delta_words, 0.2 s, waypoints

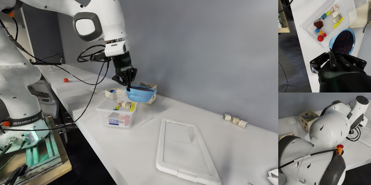R -42 147 489, 21 96 21, 69 -29 66, 4. Camera 370, 1 32 95, 100 -5 0

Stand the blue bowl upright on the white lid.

R right 37 up 5 near 26 cw 2 tipright 2 close 4
